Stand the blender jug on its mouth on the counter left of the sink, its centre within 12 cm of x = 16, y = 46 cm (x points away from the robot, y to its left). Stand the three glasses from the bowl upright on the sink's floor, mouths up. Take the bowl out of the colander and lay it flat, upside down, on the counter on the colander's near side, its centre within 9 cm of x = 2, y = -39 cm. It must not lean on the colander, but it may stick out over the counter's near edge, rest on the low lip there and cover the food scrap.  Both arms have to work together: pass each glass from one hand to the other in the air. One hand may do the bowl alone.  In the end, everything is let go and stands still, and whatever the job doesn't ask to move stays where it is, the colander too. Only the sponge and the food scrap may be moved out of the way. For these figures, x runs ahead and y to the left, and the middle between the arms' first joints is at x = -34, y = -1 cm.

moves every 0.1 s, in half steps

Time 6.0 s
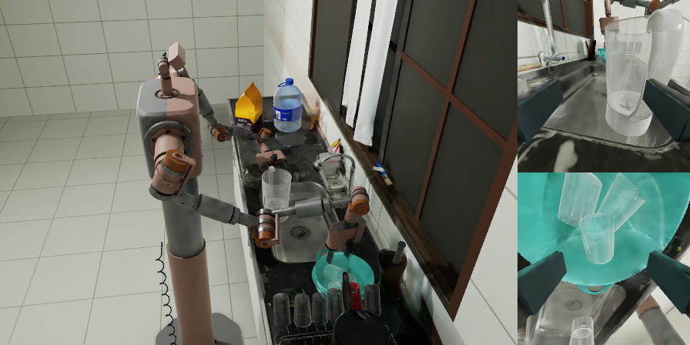C535 R578804552485599498416486447078e511754548 L531823721535500406406499465078e449777754

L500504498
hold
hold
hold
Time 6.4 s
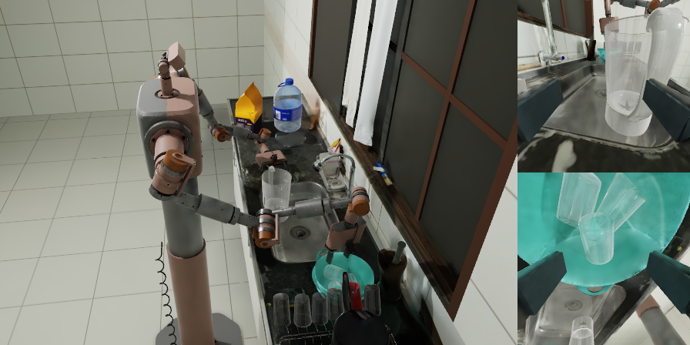C535 R578804552485599498416486447078e511754548 L531824721535500406406499465078e448777754

L488502496500502498473
L477502492500504498473
L477502490500502500491
L477502492500502500500
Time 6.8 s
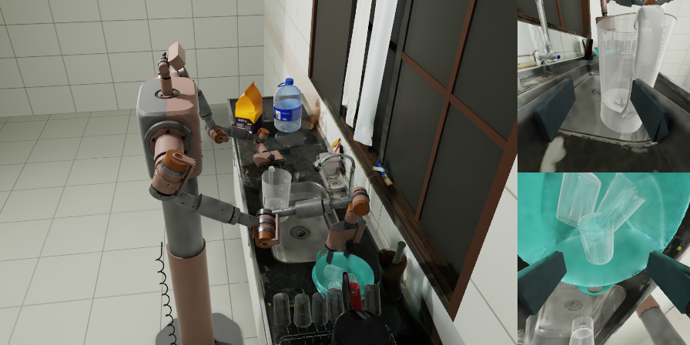C535 R578804552485599498416486447078e511754548 L527824720533501406406499467054e445779753

L473502492
L475502492500502500500
L475502490500504500500
L475502490
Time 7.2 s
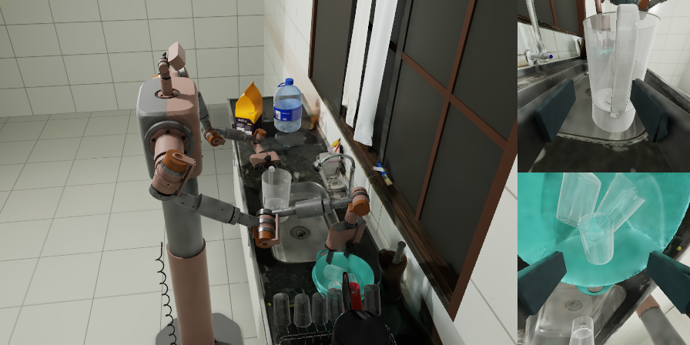C535 R578804552485599498416486447078e511754548 L522824718531501405405499469053e440782751

L479502491500502500500
L480504485500504498500
L481506481
L486506484500502498500
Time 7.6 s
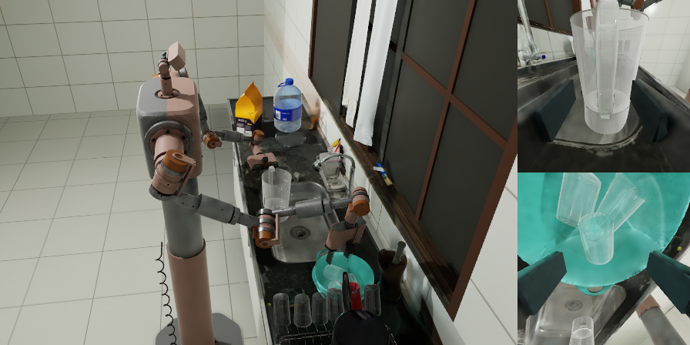C535 R578804552485599498416486448078e511754548 L518825716529500404404499471053e437784748

L495504479
L502502474
L503502478
L503502478
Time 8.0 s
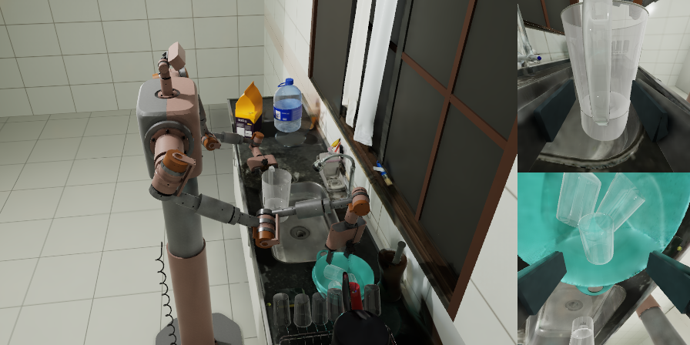C535 R578804552485599498416486448078e511754548 L518825711529500404404500471053e436785746

L506502475
L506500475
L505500481
L505502483
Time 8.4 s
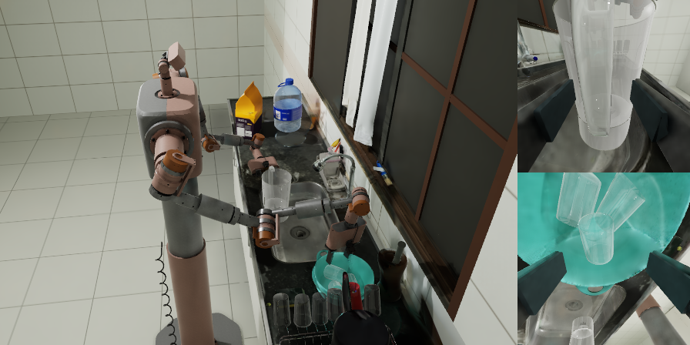C535 R578804552485599498416486448078e511754548 L519825707529500404404500471053e436786743

L502502490500500498460
L501500496500500498460
L500500500500500500468
L500500500500500500481
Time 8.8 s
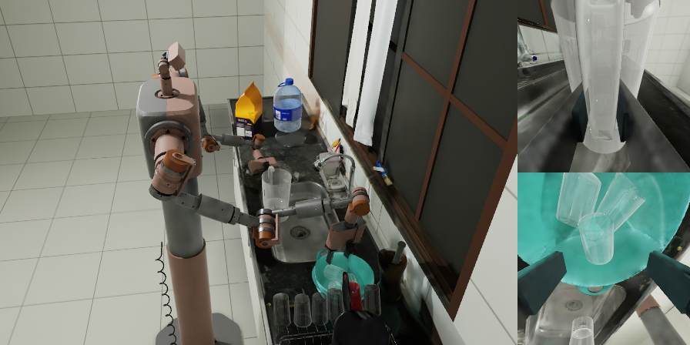C535 R578804552485599498416486448078e511754548 L520825706529500404404500471020e436786742

L500500500500500500482
L500502500500500500482
L502490502
L504476503
L505472505
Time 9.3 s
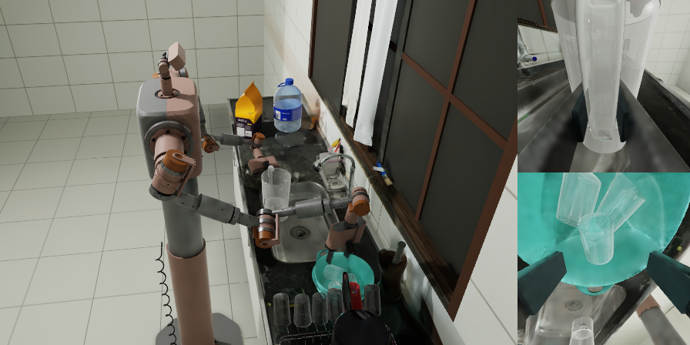C535 R578804552485599498416486448078e511754548 L520824706529502404404500471020e435786742

L503474505
L504472503
L502470502
L502468502
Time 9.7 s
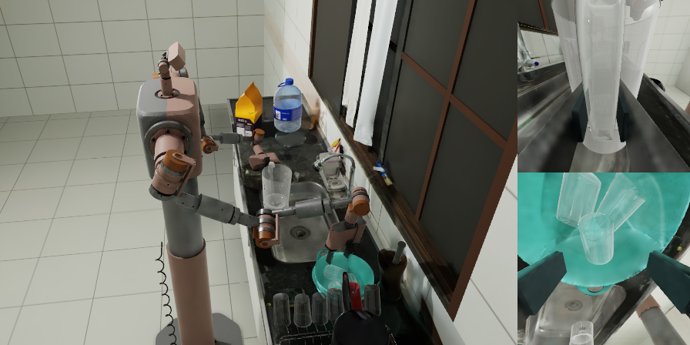C535 R578804552485599498416486448078e511754548 L520819707528502404404500472020e433787741

L504468503
L504472503
L502472502
L502470502
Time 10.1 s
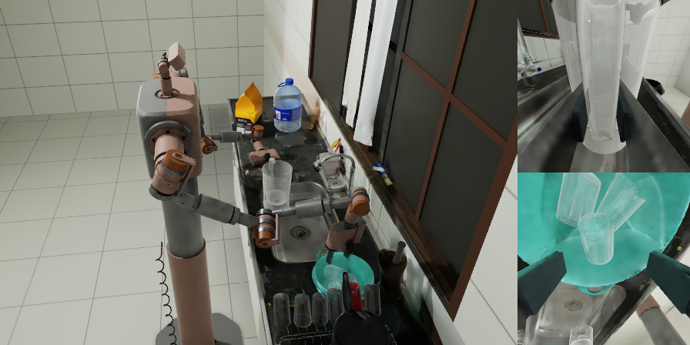C535 R578804552485599498416486448078e511754548 L521813707528502404404500472020e432788740

L502468500
L502468500
L502468502
L502476502
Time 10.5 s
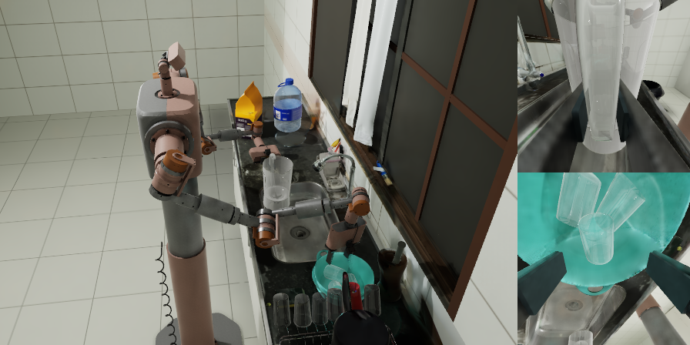C535 R578804552485599498416486448078e511754548 L521807708528502404404500472020e431788739

L500476500
L500470500
L502468502
L502470502
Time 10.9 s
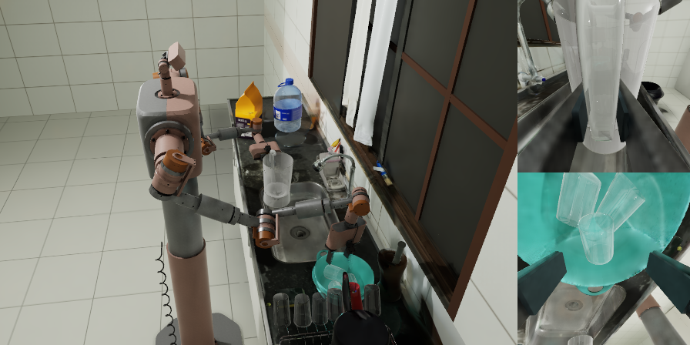C535 R578804552485599498416486448078e511754548 L521802708528502404404500472020e430788739

L502482500
L500492500
hold
hold
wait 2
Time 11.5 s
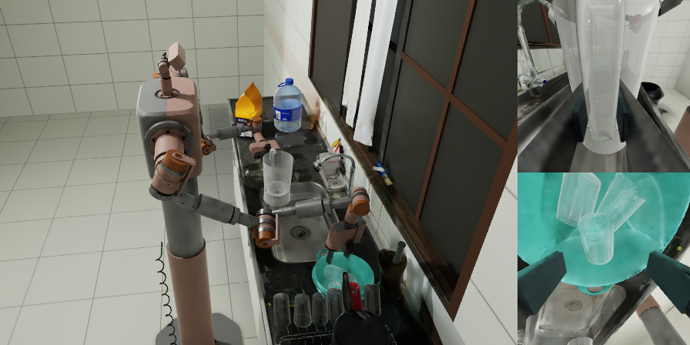C535 R578804552485599498416486448078e511754548 L521801708528501404404500472020e430788739

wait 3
Le500500500
L502498502497498504490e498500502
L505498505495496509490e493502505
L507498507492494513490e489502506
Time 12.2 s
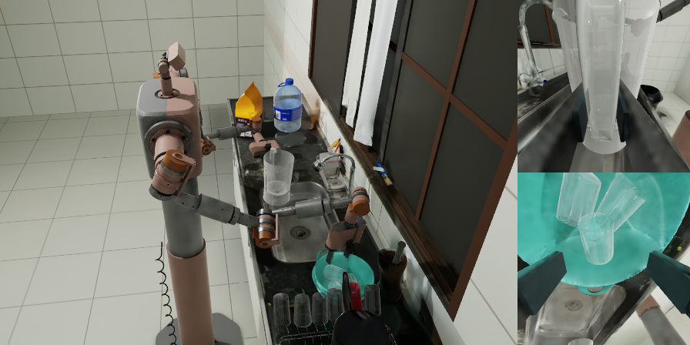C535 R578804552485599498416486448078e511754548 L522800708530499405405495470020e429788739

L507496509489492519490e483502507
L506496513486490524490e478504509
L508494515484488526490e474504510
L509494520481488530490e474502512
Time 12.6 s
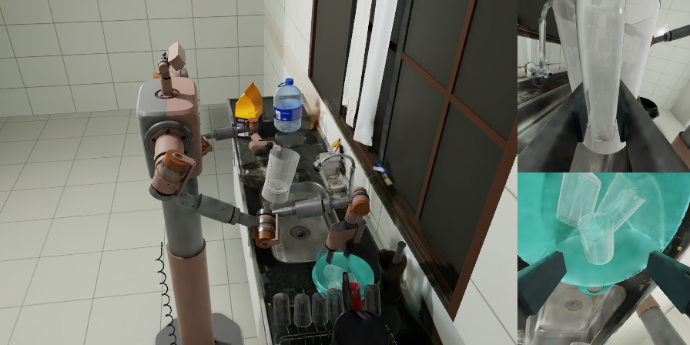C535 R578804552485599498416486448078e511754548 L524799711538495408410474464020e425789741

L509494522479488533490e472502514
L510494526476486535490e467502515
L510492528472486538490e465502517
L509492532468486540490e463500517
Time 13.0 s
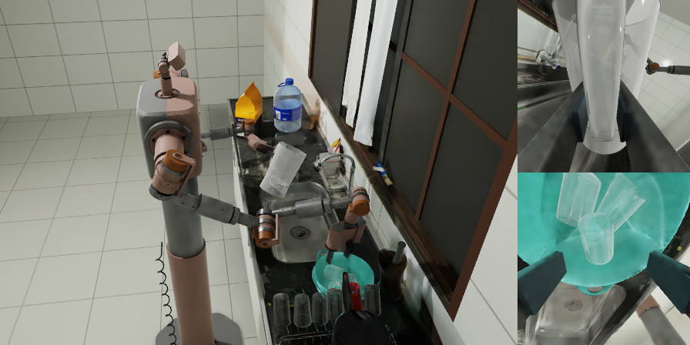C535 R578804552485599498416486448078e511754548 L526797717550489414425444464020e418789744

L509492534465486541490e461500518
L508494538463486543490e461498518
L508496540459486544490e459498518
L508498542457488546490e458496520
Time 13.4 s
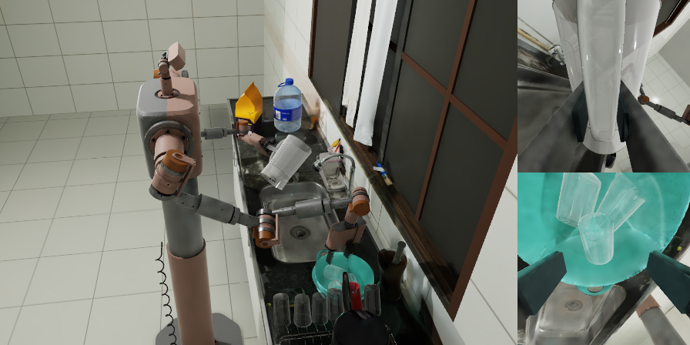C535 R578804552485599498416486448078e511754548 L529795725563484424452415478020e410789747

L505498545455488546490e458494520
L505500547453488543490e457494520
L501504547449488543490e457492520
L501506549447490544490e457490520
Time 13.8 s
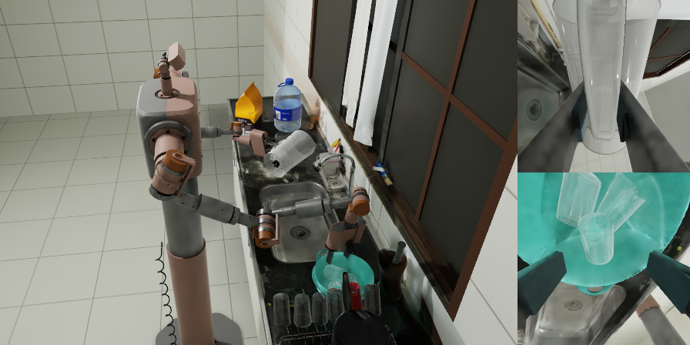C535 R578804552485599498416486448078e511754548 L530796735576481438484402511020e401788751

L499510548447490542490e458490520
L499512548445490540490e458488520
L495516548445490540490e459488518
L493520547446490538490e459486518
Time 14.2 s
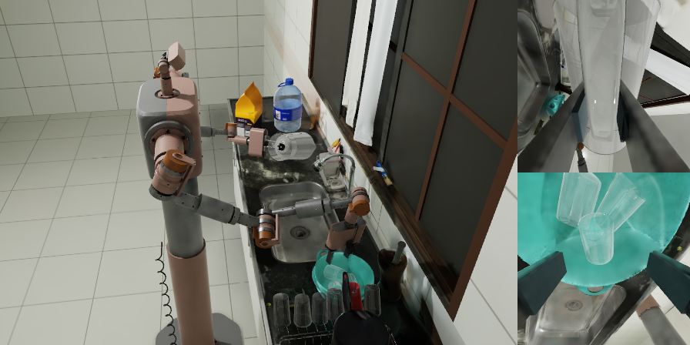C535 R578804552485599498416486448078e511754548 L530798746586482452510414550020e393785755

L491522545446490536490e463486519
L491524543446490534490e465486517
L490524541448490533490e467486515
L488526539451490529490e469486516
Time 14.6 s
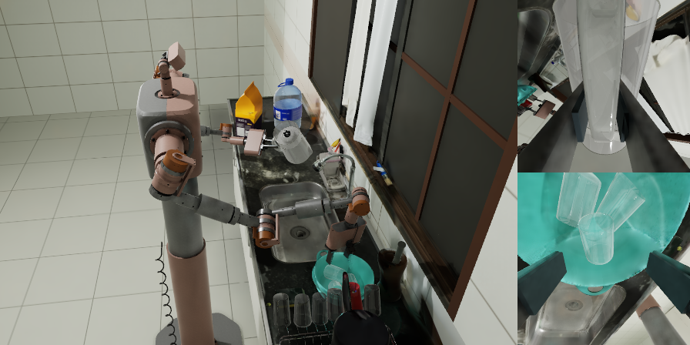C535 R578804552485599498416486448078e511754548 L528803755593488465523445580020e386782759

L486528536453490527490e471486516
L487528530456492526490e476486512
L486526526460492520490e478488513
L486524524465492519490e480488511
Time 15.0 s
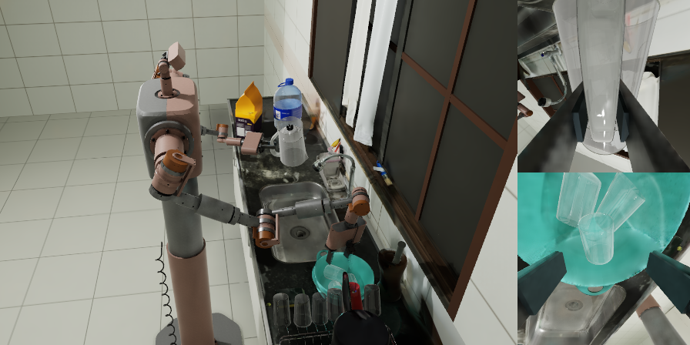C535 R578804552485599498416486448078e511754548 L526809761597495475523478595020e381780761

L487522520469492518490e482490509
L489518517476494512490e485492508
L492516513480496509490e491494507
L493512509485496508490e491494505
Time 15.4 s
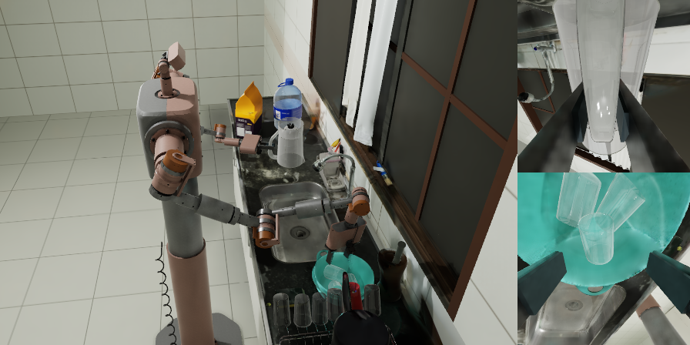C535 R578804552485599498416486448078e511754548 L524812765598500480520497598020e378778763

L495508503491498505490e493496503
Le498498502
hold
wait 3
R502512500498498500500 L500504500
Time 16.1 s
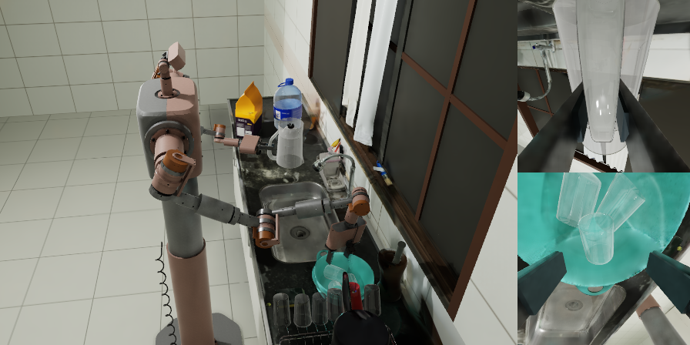C535 R579805552485599498416486447078e511754548 L523813765598500481519501598020e378778763

R506524501496496497500 L500510500
R504520501 L500508500
R502518500498498498500 L500508500e503516468
R502526500496498497500 L500510500e504518462
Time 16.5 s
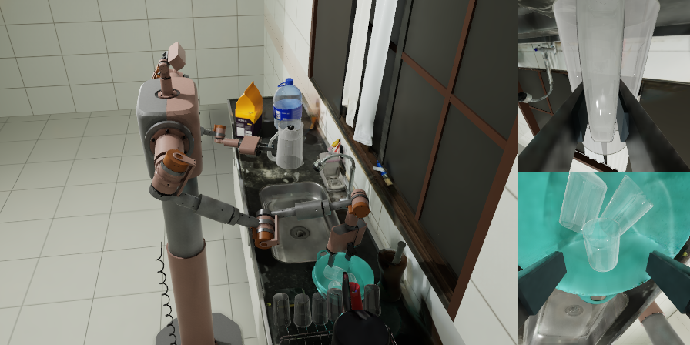C535 R580808551487599496416487447078e511755548 L523815765598501480520500598020e379779761

R502520500 L500506502
R502520498498498500500 L500508500
R504526499496496497500 L500510502
R502520500 L500508502
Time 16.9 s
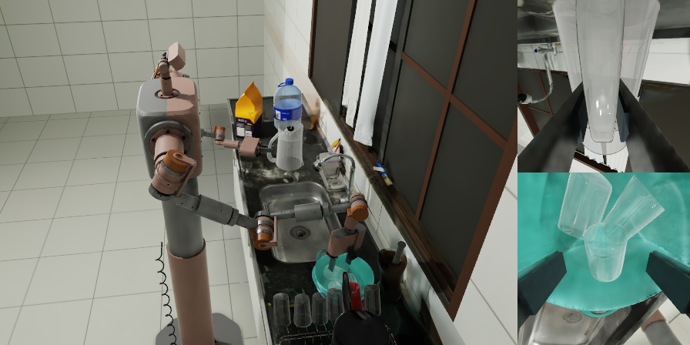C535 R581812551489599494417487446078e510756548 L523817765598501480520500598020e379781758

R498520500 L500508500e505508483
R498526500 L500510500e505510481
R498520500 L500508500
R496520497 L500508502498500502490
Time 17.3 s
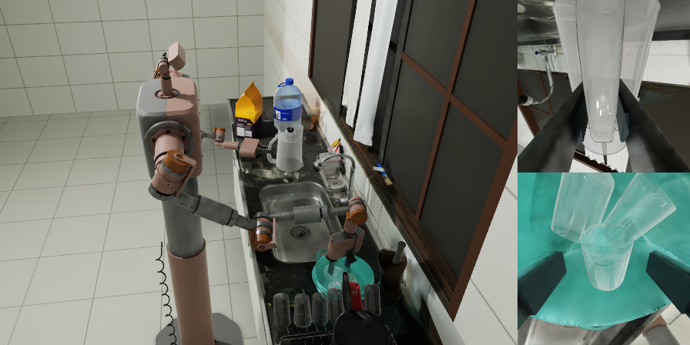C535 R581817551489599493417487445078e509757548 L523818765598501480520500598020e380782756

R496526497 L500510502
R496522499 L500508500
R496520499 L502508500
R496526497 L500510500
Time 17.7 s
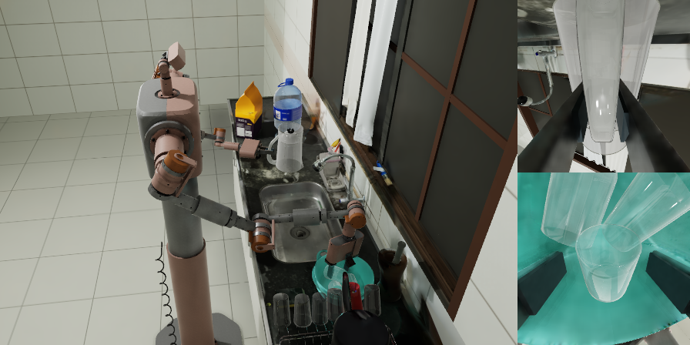C535 R580822550489599492418487445078e508759547 L523820766598501480520501598020e381782756

R496520497 L500508500
R498514500 L500510500
R498514500 L500512500
R498510500498500500495 L500508500500498500540
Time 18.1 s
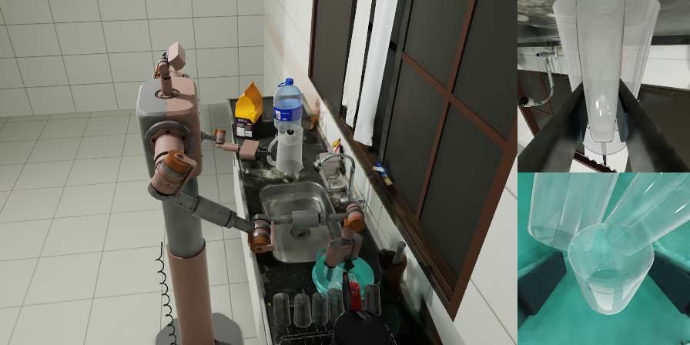C535 R580825550489599492418487445076e507759547 L523822765598501480520501598026e382783755

R500502500498500500495 L500504502500498500540
R500500500500500500489e502500490 L500504502500500500540
R500500500500500500489e502502490 L500504502500500502522
R500500500500498500489 L500504500500500502510
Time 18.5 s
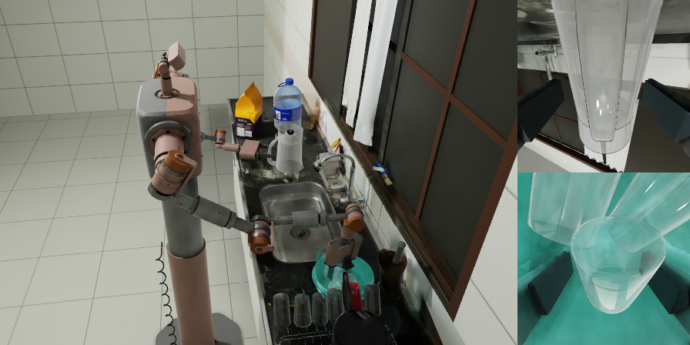C535 R580825552490599493418487444062e507760547 L524821765598500480520501598077e382783754

R500500498500500500489
R500500500500500500489
R500500502500500500489
R500500500500500500489
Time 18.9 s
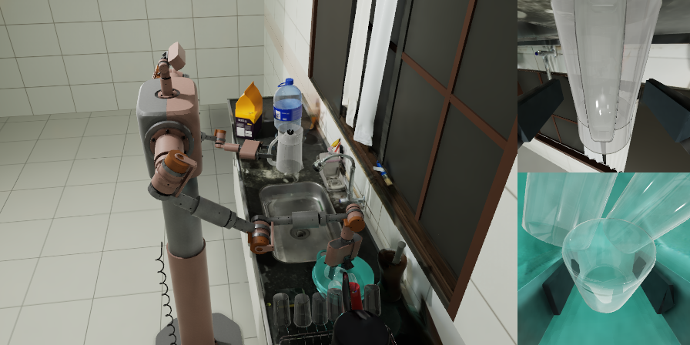C535 R580825551489599492418487445051e507760547 L524821765598500480520501598078e382783754

R500500500500500500495
R500500500500500500495
R500490500500500500495 L488500502
R500482500500500500505 L477500505
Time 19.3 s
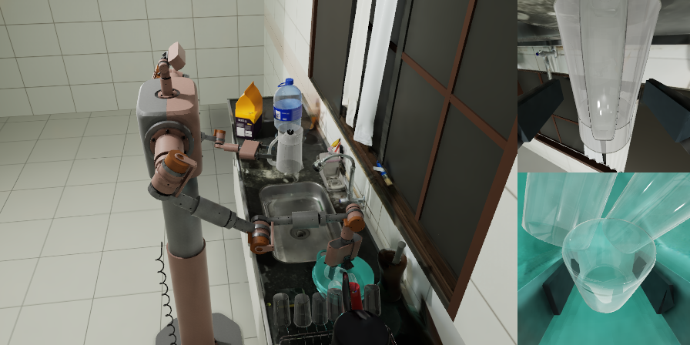C535 R579825551489599492418486445051e507760546 L522822765598500480520501598078e381783754

R500484500 L479500505
R500482500 L479498503502500500500
R500478500 L473496502504500499500
R502484500 L482498501
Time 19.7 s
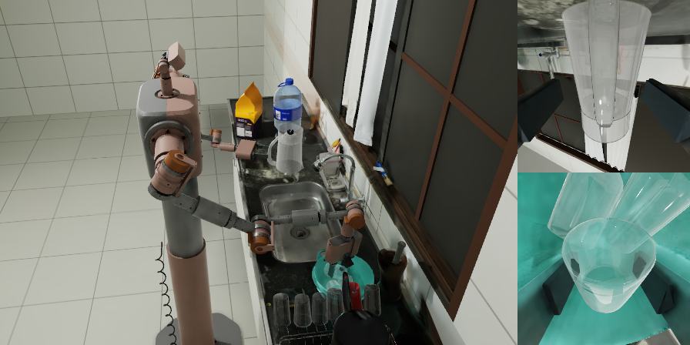C535 R579821551489599492418486445051e507759547 L517822766598501480520500598078e378782753

R502482500 L484496498509500497500
R500476500 L481492493517500496500
R500472502 L481488489525500496500
R497474504 L486488484529500494500
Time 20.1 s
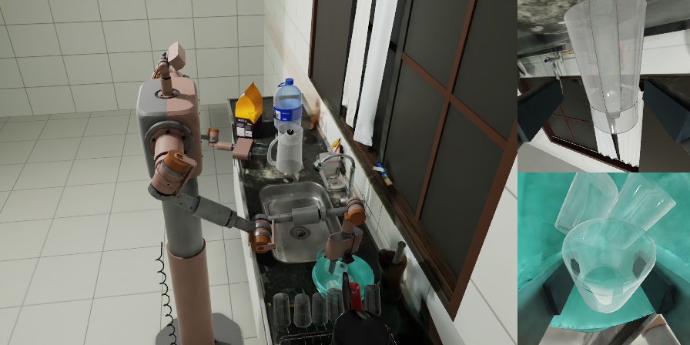C535 R579817551489599492418486445051e508759547 L514819765598500480520484597078e374781751

R497474506 L489484482531500493500
R497474508 L487484480531500493500
R497474510 L487484480531500493500
R497476510 L489486480533498495500
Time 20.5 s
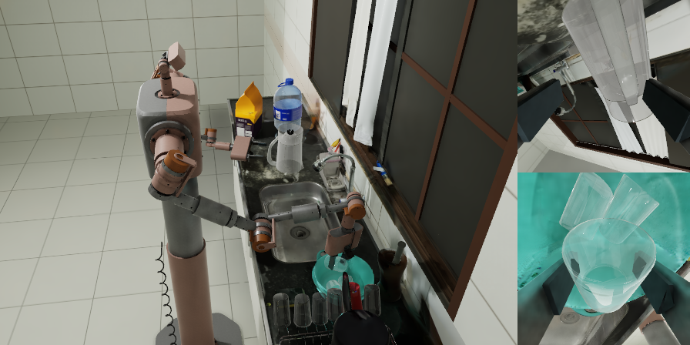C535 R578811551489599492417486445051e508758547 L512816760598500480519460590078e371782745

R497476510 L489486480533498495500
R497474510 L487484480533500493500
R495474509 L489484480533500493500
R495476509 L489484482531500493500
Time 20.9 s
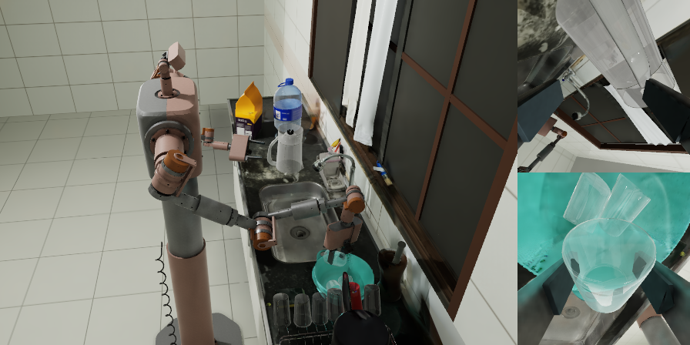C535 R577806553489599493417486445051e509757548 L509813756598500480516437576078e367781739

R497476510 L489484480531500493500
R496474512 L489484480533500493500
R499484508 L494490489519500497500
R500496502e503500492 L496498497
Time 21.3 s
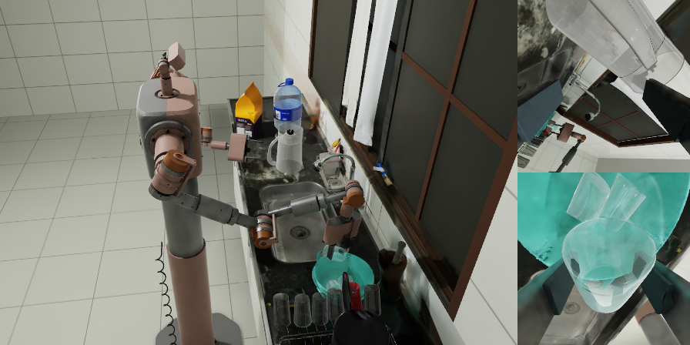C535 R577803555489599492418487445051e509756549 L508811753598500480513424564078e366781735

hold
hold
hold
hold
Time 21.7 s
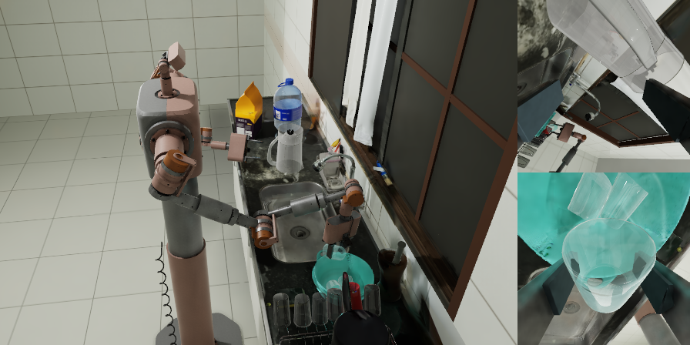C535 R577803556489599492418487444051e509757549 L507811753598500480513424564078e366781735

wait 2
L508496489500504498500e508504503
L529488456503514494500e525512508
L552476411507528491500e548520517
L569464369512542488500e571528525
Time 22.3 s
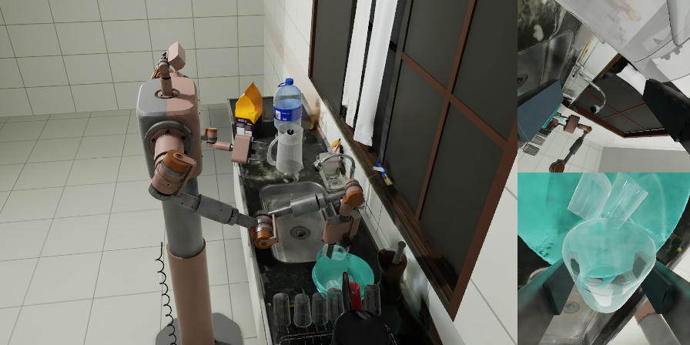C535 R577803556489599492418487444051e509757549 L514808741594497467518421559078e373784736

L574456335517554484500e594530531
L569452316523562483500e612528537
L554454308531568481500e627524542
L535462313540572480500e639514544
